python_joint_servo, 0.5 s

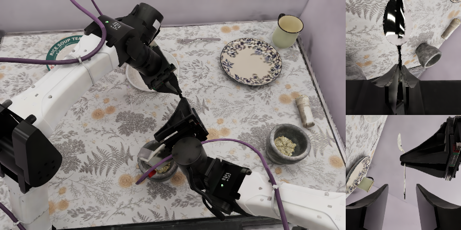R joints 60 84 40 23 38 -100, 308 -36 185, 90 32 -28, 10 48 87, 43. L joints -31 120 117 -61 17 -63, 373 -11 176, 21 -47 -86, 42 -75 51, 6. Camera -11 -11 746, 47 1 -88, 2 -100 0
right.servo_j([1.048, 1.471, 0.698, 0.399, 0.669, -1.753])
right.gripper.move(0.043)
left.servo_j([-0.540, 2.088, 2.034, -1.070, 0.305, -1.100])
left.gripper.move(0.006)

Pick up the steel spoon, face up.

right.servo_j([1.040, 1.472, 0.699, 0.412, 0.647, -1.755])
right.gripper.move(0.000)
left.servo_j([-0.540, 2.088, 2.033, -1.069, 0.303, -1.101])
left.gripper.move(0.000)
